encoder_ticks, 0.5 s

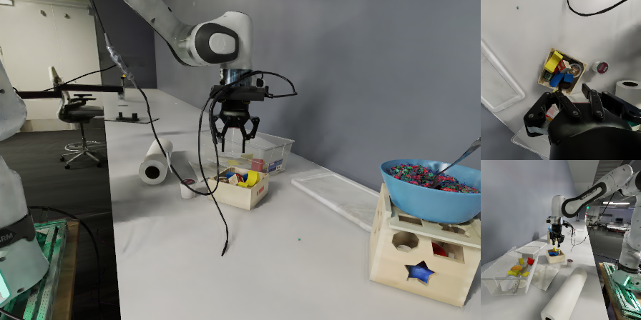R joints -11 1 18 -124 -2 125 -54, 533 62 140, -2 -2 -100, -89 45 1, 54. Camera 213 -620 362, 43 85 -32, 90 -44 4
1922,2065,2256,638,2020,3471,1439,54

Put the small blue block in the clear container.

1915,2035,2249,602,2049,3493,1382,53
